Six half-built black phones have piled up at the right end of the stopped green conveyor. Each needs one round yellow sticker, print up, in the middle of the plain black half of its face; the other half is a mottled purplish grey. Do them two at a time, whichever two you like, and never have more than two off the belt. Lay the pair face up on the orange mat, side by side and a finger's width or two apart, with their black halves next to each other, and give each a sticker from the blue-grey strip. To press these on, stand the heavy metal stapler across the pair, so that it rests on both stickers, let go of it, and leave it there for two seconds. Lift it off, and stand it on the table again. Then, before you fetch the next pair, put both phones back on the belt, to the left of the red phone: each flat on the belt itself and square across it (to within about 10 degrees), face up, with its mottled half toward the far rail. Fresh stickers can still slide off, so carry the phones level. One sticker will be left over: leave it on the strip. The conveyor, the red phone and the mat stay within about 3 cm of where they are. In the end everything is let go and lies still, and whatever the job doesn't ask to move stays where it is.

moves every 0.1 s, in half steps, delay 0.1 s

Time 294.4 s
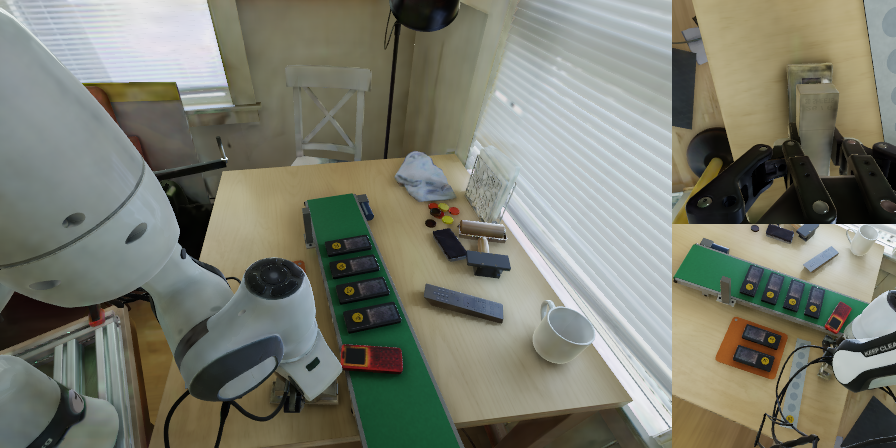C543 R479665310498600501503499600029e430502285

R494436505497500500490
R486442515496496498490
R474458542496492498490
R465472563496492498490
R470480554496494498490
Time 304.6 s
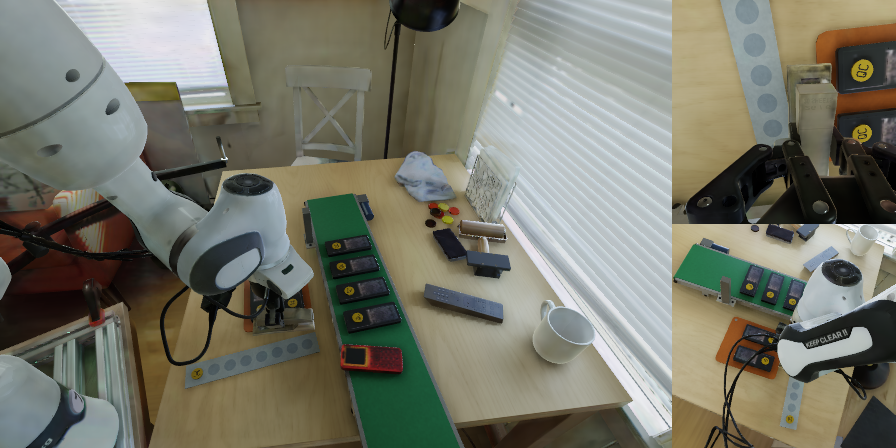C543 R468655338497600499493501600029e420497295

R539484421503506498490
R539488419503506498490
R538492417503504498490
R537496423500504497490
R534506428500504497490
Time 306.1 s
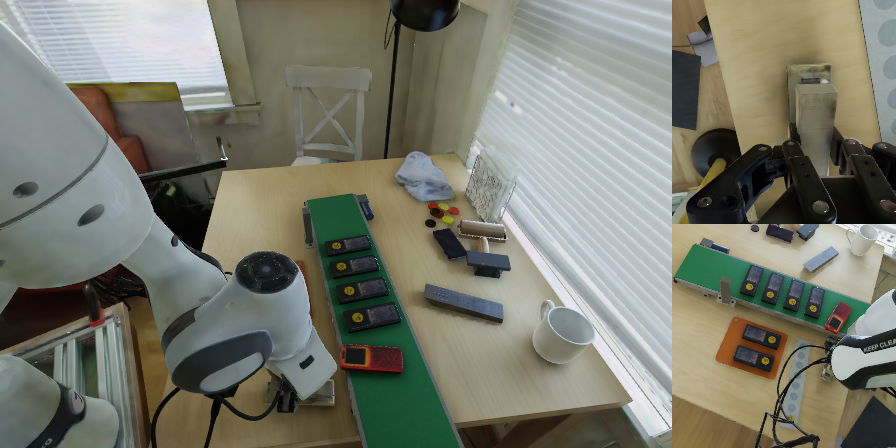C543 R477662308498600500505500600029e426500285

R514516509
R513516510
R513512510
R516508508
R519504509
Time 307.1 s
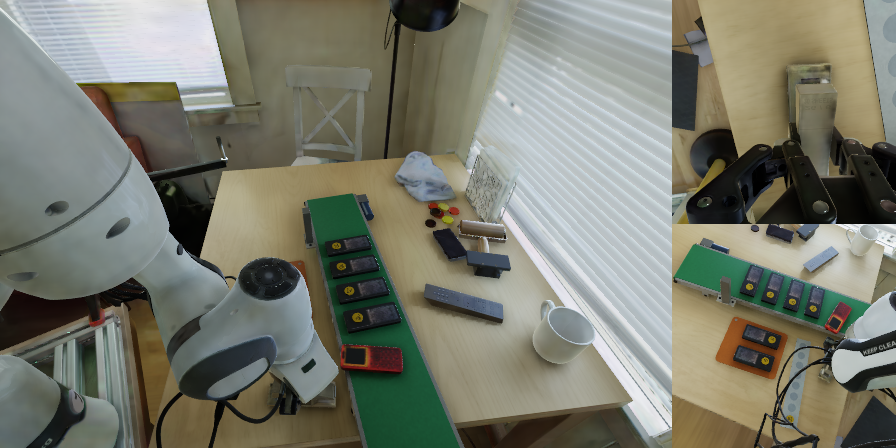C543 R478664309498600500505500600029e429501286

R504502502
hold
hold
hold
R499498498500500500530
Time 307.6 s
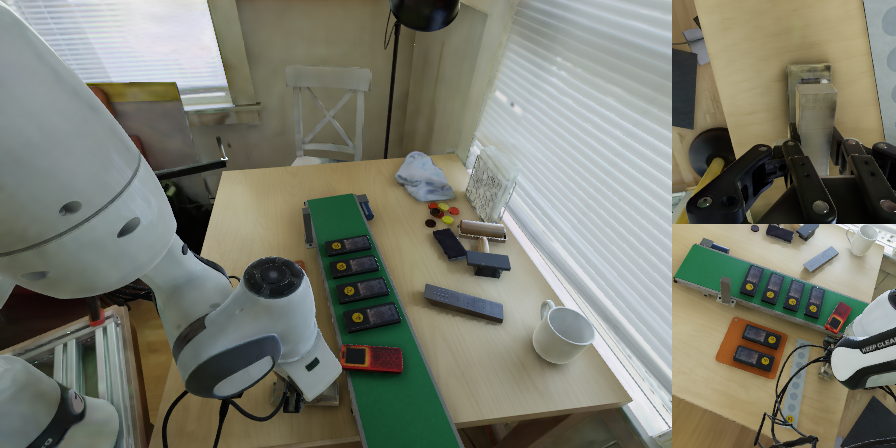C543 R479665309498600501505500600029e430502286

R499498498500500500530
R499498498500500500530
R496498498498500501520
R496500498498500501510
R496500498
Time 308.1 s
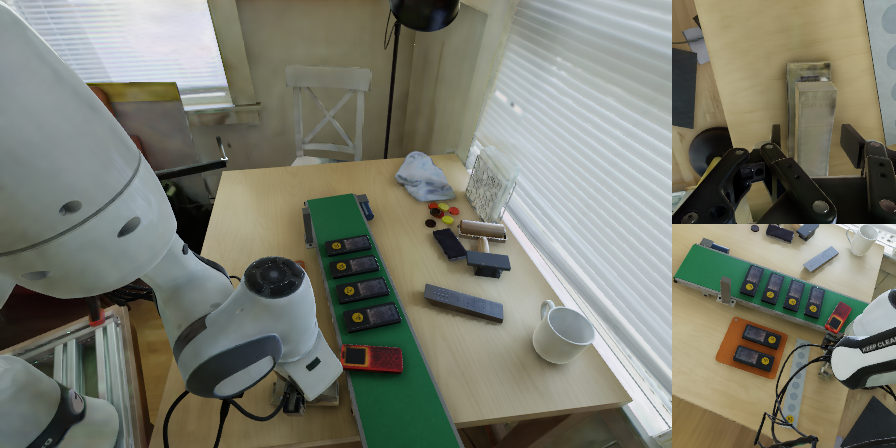C543 R480664309498600501505500600059e430502286

R496500498
R496500498
R496500498
R496500498
R496500498
R496500498
R499486498
R499474498
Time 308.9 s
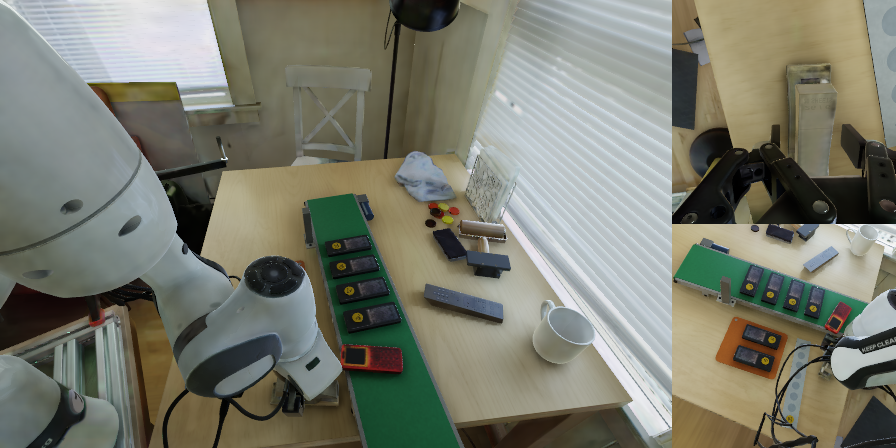C543 R479665309498600500505500600059e429501286

R500456500
R498440501
R495444506502488499500
R492452509502474499500
R487470522502460499530
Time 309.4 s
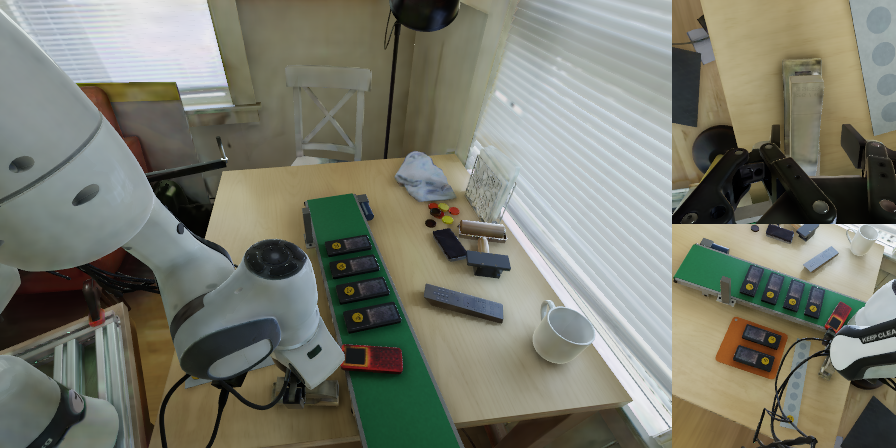C543 R480657311499600499501501600059e424498287

R485484536503450500530
R484492552504446502528
R485496561504444502517
R487496567504442502508
R491498569503440500500
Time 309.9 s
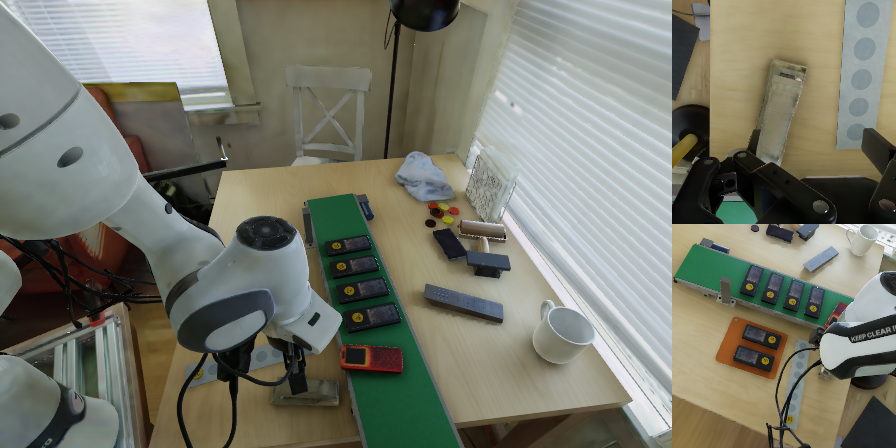C543 R477655319499600499471501596089e420497289

R494498572501440502500
R497500577501438502500
R498502581502438503500
R497506584504438502500
R497508584505438504500
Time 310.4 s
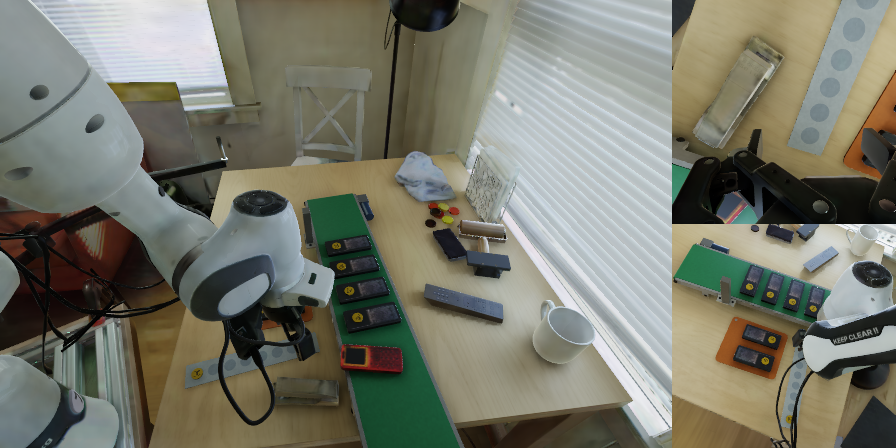C543 R475654331500600497439503579089e420497292

R496508585505438504500
R496508585505440504500
R497508587505440504500
R497508587504438505500
R497508590504438505500
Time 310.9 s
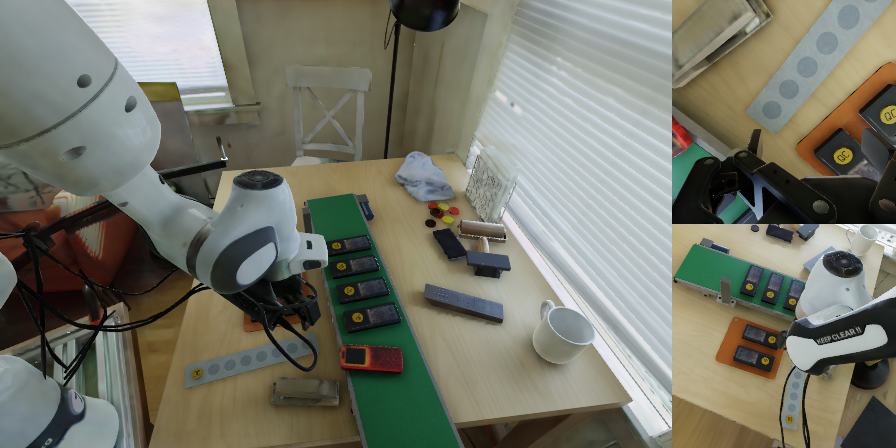C543 R473654343501600496415503552089e424499294

R497508590505438506500
R496508592506438505500
R496508592506438505500
R493508592506440505500
R494520589505440506500
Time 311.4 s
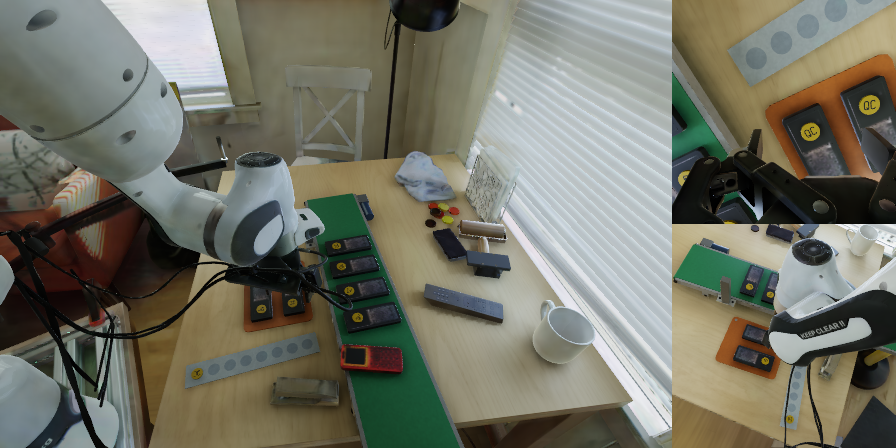C543 R472654357502600496402503518089e428502297

R495530584505440506500
R498546571505444506500e565548524
R498556558508454507500e565552524
R502556543508464507500
R503552535506476505500
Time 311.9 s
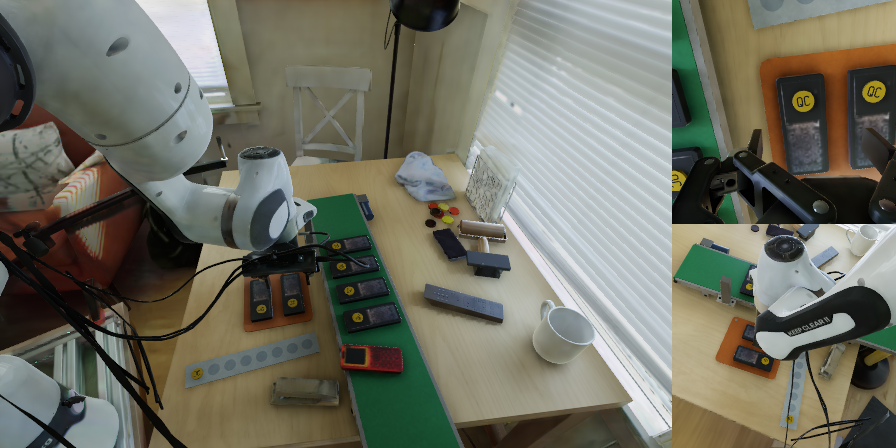C543 R470660365502600495401502488089e435506300

R505544531508484504500
R506538528508490504500
R503534528511494504500
R502528523511496504500
R500526517511496504500
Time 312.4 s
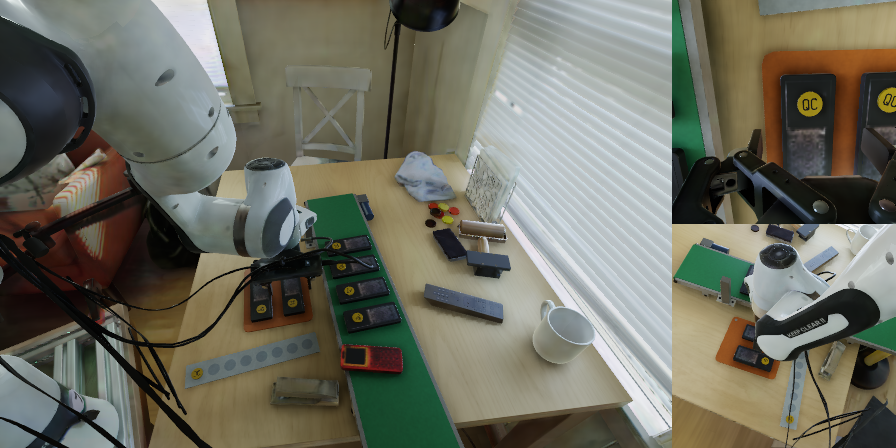C543 R471665366501600494401500483089e439510303

R499524516510496503500
R499522516510498503500
R497516520510498503500
R497512522510498503500
R498510524510498503500
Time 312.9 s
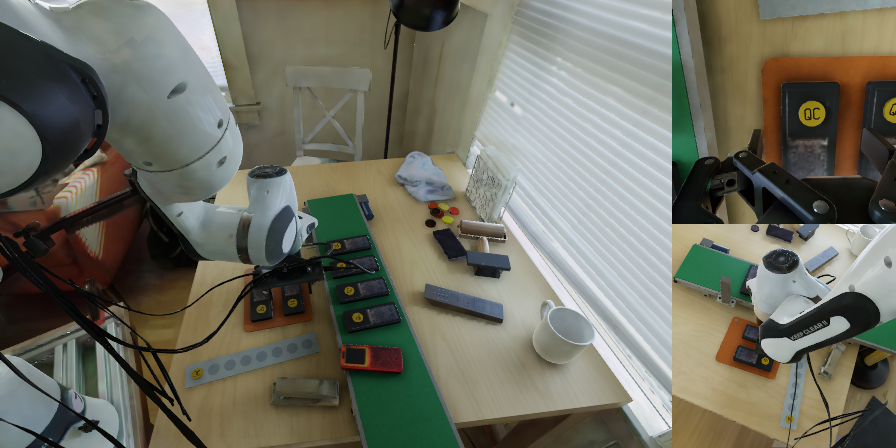C543 R471667364501600494402500482089e441512303

R498510524510500503500
R498510524510500503500
R499510518507500502500
R500508513
R502504509
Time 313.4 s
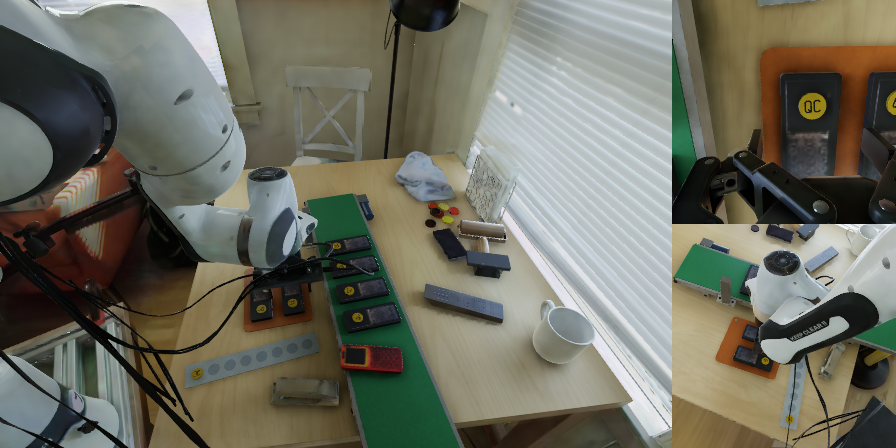C543 R470668367500600498402500482089e442513303

R501500504
hold
hold
hold
hold
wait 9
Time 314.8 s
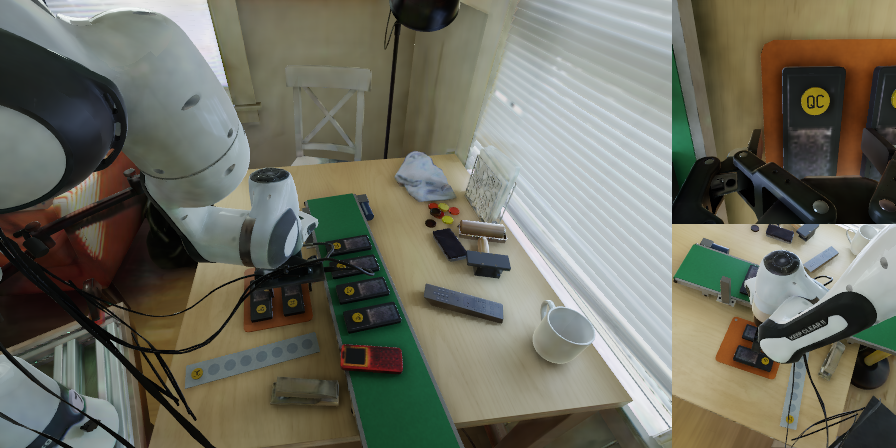C543 R471668368500600498402500482089e443513303

hold
hold
hold
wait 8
R500500500500500500460
R500500500500500500460
